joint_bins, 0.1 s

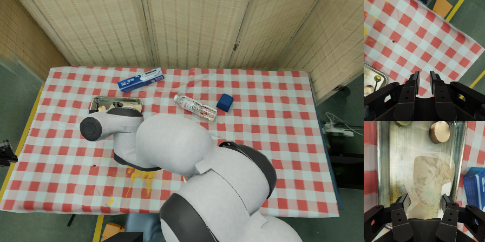R joints 22 47 21 -94 -68 148 -48, 593 209 59, 48 1 -87, 87 4 48, 51. L joints 25 -20 6 -144 2 124 134, 361 471 278, 1 0 -100, -51 86 0, 18. Camera 252 -52 865, 37 0 -93, -1 -100 0

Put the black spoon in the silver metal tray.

128 128 128 128 129 128 128 42 128 128 128 128 128 128 128 54
